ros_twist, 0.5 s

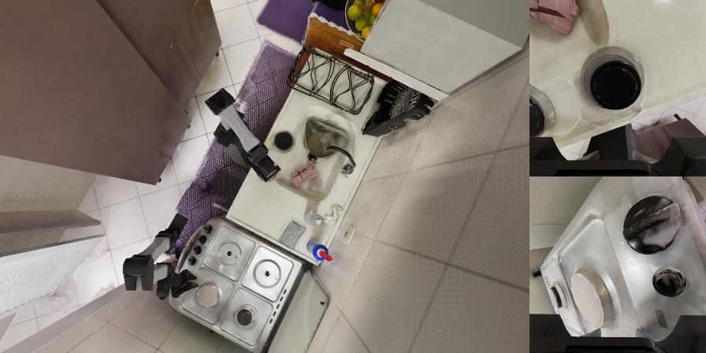R 213 -487 20, 62 -28 -73, -65 34 -68, 46. L 196 218 157, 5 -2 -100, -38 -92 0, 44. Camera 345 42 1466, -5 9 -99, 89 46 0

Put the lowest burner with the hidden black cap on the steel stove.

right_twist: {linear: {x: 0.027, y: -0.027, z: 0.100}, angular: {x: -0.11, y: 0.00, z: 0.02}}
right_gripper: {position: 0.049}
left_twist: {linear: {x: 0.000, y: 0.000, z: 0.000}, angular: {x: 0.00, y: 0.00, z: 0.00}}
left_gripper: {position: 0.044}
